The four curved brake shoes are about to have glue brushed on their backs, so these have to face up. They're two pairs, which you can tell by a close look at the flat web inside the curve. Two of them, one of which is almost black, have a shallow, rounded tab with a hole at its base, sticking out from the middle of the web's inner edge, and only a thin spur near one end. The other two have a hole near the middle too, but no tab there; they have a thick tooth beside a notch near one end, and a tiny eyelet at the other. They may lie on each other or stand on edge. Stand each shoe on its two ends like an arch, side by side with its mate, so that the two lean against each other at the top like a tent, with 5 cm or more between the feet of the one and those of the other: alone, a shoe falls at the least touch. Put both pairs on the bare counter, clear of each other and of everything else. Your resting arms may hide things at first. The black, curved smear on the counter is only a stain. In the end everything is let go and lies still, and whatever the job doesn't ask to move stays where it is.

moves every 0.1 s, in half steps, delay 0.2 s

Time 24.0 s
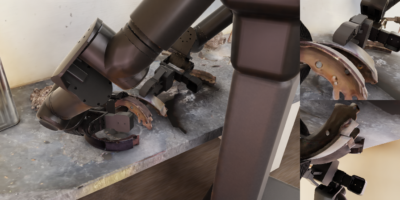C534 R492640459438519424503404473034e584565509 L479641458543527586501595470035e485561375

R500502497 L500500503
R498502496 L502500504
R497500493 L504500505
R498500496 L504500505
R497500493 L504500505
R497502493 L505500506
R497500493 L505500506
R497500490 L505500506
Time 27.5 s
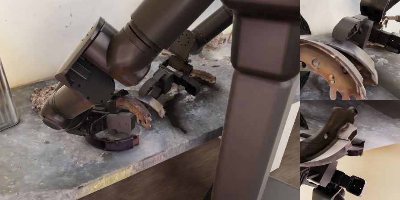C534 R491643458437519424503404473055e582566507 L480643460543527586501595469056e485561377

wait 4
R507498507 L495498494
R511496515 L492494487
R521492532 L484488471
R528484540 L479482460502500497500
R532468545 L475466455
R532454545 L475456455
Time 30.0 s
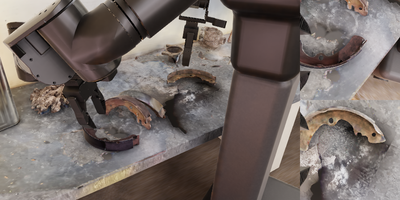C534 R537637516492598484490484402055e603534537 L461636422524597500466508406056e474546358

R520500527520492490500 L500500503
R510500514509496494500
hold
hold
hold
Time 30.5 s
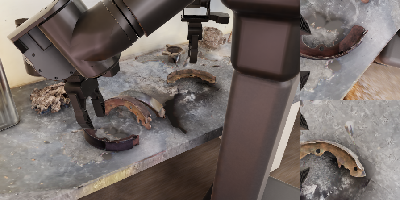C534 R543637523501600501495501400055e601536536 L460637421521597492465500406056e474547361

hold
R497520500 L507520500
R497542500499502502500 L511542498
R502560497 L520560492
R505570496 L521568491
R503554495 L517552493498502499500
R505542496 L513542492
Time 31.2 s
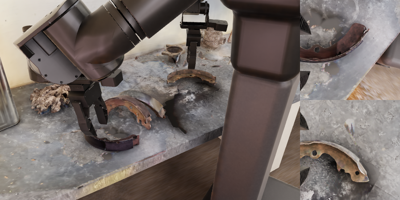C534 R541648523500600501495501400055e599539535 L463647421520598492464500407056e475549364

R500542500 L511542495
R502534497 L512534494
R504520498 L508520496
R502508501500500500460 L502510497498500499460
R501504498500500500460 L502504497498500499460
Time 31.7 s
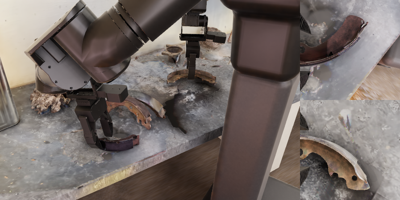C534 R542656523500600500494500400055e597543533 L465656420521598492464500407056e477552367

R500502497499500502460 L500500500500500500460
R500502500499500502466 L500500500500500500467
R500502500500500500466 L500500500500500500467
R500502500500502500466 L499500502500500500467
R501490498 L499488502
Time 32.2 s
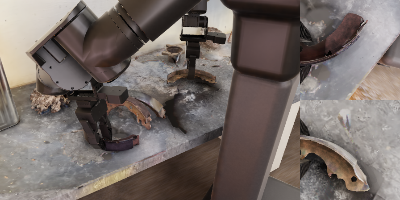C534 R542657523500600500495500400034e597543533 L465656419521597491463499407034e477552367

R501480498 L500478500
R499460502 L499460502
R494448505 L499450502
R491442506 L498446503
R493442503 L499446502
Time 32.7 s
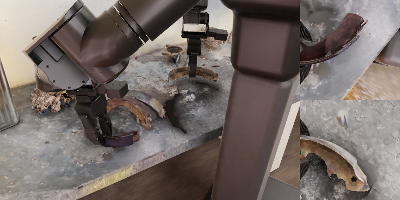C534 R543650522501600500494500400034e598541534 L465649419521597490463499407034e477551364

R495466504 L498468503
R494488505 L497488505
R498498503
hold
hold
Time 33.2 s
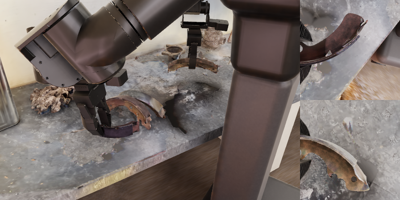C534 R542643523500600500494500400034e599538535 L465643419521597491463499407034e476549360

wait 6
R501494496499506494490 L509492504499492494490
R503490492498514489490 L518484506497486490490
R501484488496530478490 L536472511492474480490
R503478485493542468490 L553460518488462472490
R502474484493546465490 L560454523488458469490
R508474486493548461490 L564452521489456467490
R510478485493550461490 L564454521487456466490
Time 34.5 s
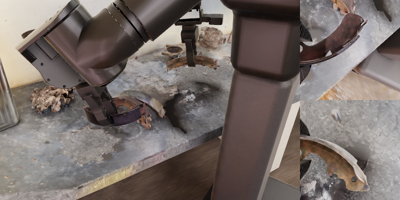C534 R543637518521597491465499406034e591540534 L475633424542590493490496401034e477549358

R510478485493550461490 L564454521487456466490
R513482485493548458490 L563464525487456466490
R511488481493548458490 L561474524487456466490
R511494481495548459490 L562486527487456466490
R512496479493548461490 L557492526487456466490
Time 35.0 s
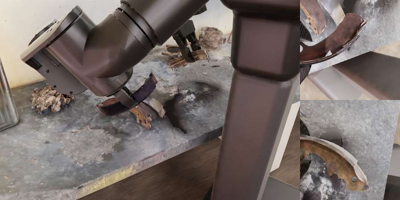C534 R545631512545583467428512432034e583542531 L491622431569572507530481406034e480550351

R512498477492548460490 L557494526487456466490
R512498477492548460490e492504494 L557496526487456466490
R510498475492548460490e497500500 L556496528487456466490
R513496482495548459490 L556496528487456466490
R512496477492548460490 L552494530487456466490
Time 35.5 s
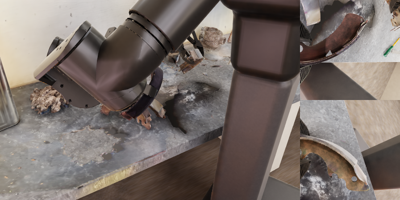C534 R546629506549562439413538468034e581544529 L505620439580551533556458429034e486554346

R513494475490548459490 L552494530488456465490
R510494475492548460490 L548494532488456465490
R509492477491548461490 L550494533488456465490
R509494474491548461490 L550494536488456465490
R511494474491548461490e531488512 L552496534488456465490
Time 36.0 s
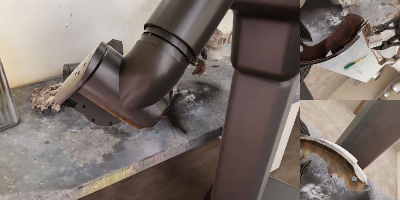C534 R547627501533541415426567503034e587544530 L516618449572532561563432462034e495558339

R509498474491548461490e531490512 L549504535488456465490
R512504479490546459490 L549512535488456465490
R510510475489548460490 L546526538488454465490
R509514474490548463490 L545534540490454463490
R509514474490548463490 L544542539488454462490
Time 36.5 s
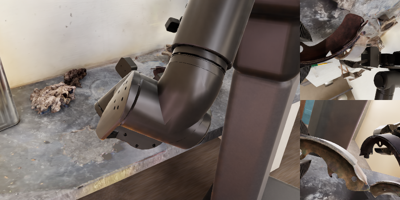C534 R548628495498526404466591525034e597543532 L527622460546521586545411498034e514565336

R509514474489548460490 L541542539487454463490
R509518474490544463490 L539542538489458467490
R505520472490540469490 L539544538490462469490
R500528466492526480490 L533548536493474478490
R497536463495514489490 L530548537497486488490
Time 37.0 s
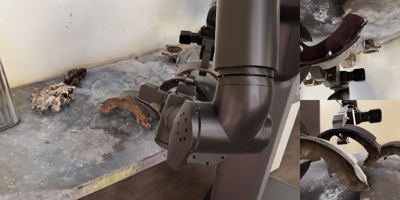C534 R548633489469525408505597525034e604545532 L534631469519521596517403518034e532572339

R491538464496506495490 L520542531498494496490
R492536470 L516534529
R494524481 L510524520
R499512487 L508512513
R502506494 L505504506
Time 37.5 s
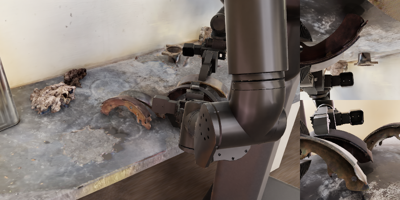C534 R547642482464525410511597523034e604550528 L539642476514522597511403521034e540576348

R502502494 L507498505
R502498494 L507496505
R502498494 L507496505
R502498494 L507496505
R502498497 L505496503
L503498502
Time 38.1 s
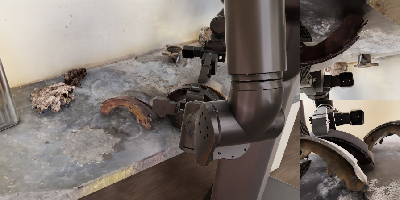C534 R547643482464525410511597523034e603551528 L539642477514522597511403521034e540577349

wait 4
R498500496 L502500501
R496500495 L502500504
R497502493 L504500505
R497502493 L501500506
R497500493 L501502506
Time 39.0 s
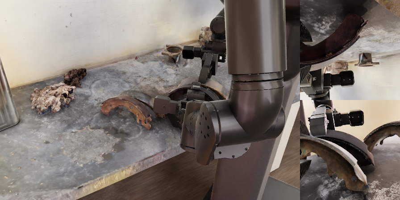C534 R547642481464524410511597522034e603551527 L540642478514522597511403520034e541577350

R496500495 L501502506
R496500495 L504502505
R496500495 L504500505e486502502
R500500500 L500500500
R500500500 L500500500
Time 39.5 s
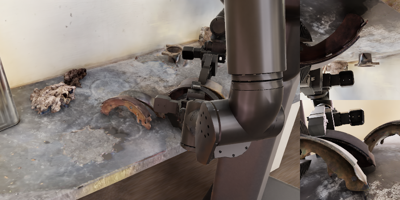C534 R546643481464525410511597523034e603551527 L540642479513522597511403521034e541577351

hold
hold
hold
R501504498 L500504500
R500508497 L500508500
R498512499 L502512501
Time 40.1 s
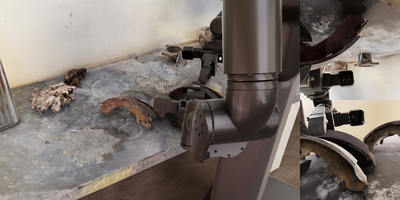C534 R546643481464525410511597522034e603551527 L540643479514522597511403521034e539577351

R500512500 L503512502
R501510498 L502510501
R500510497 L503510500
R500510497 L503510500
R500510497 L503510500
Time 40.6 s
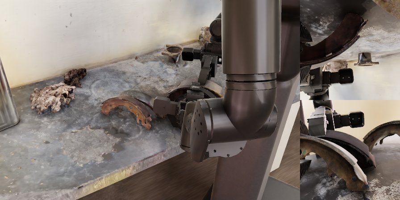C534 R546643481464523410511597520034e602552526 L539643479514520597510402519034e539578352

R500510497 L503510500
R500510497 L503510500
R500510497 L503510500
R500510497 L503510500
R500510497504500498523 L503510500497498500523
R500510497504500498523 L503510500497498500523
R501508498504500498520 L502510497496500499521
R503504502503500500509 L502510494496500499510
R503502502 L501504496
hold
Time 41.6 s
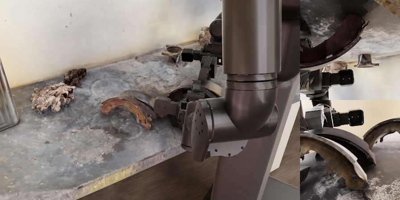C534 R546645480464525410511597522055e602553526 L540644479513522597510403520056e539578352

hold
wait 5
R503496510 L497498490
R506494516 L496494482
R512486535497500500500 L493488465502502501500
R517480549 L492480453
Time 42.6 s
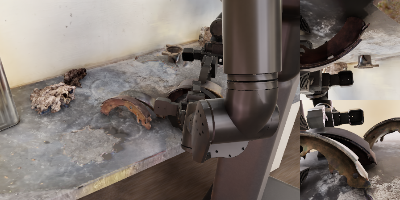C534 R547644482464525410511597523056e603551527 L539644477513522597510403521056e539576349

R520464558500500500500 L492462445
R519446556 L497444446503502500500
R515424545 L498424454
R513412534 L500414463
R505428521 L502426477
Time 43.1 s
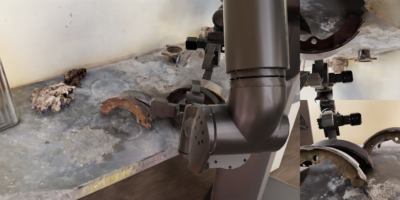C534 R552633494464524410512597521056e607544532 L537633464514521597511403520056e537571336

R499450512 L502450487
R499474502 L502476494
R498492503e507502497 L501492498
Re503508495
hold
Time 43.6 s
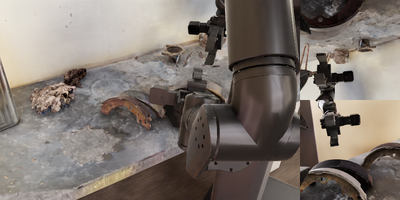C534 R553622498465524410511597522056e613536536 L537622461514520597511402519056e535565328

hold
hold
hold
hold
hold
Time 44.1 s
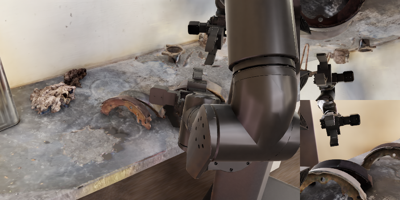C534 R553622498464524410511597521056e614536535 L537622461514520597511402519056e535565328

hold
hold
hold
hold
hold
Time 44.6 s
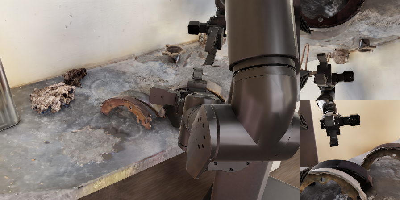C534 R553622498464524410511597521056e614536535 L537622461514520597511402519056e535565328

hold
hold
hold
hold
hold
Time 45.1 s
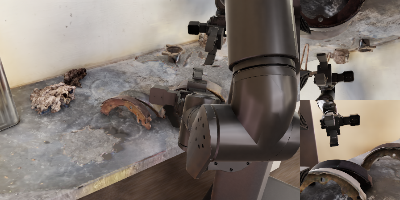C534 R553622498464524410511597521056e614536535 L537622461514520597511402519057e535565328

done
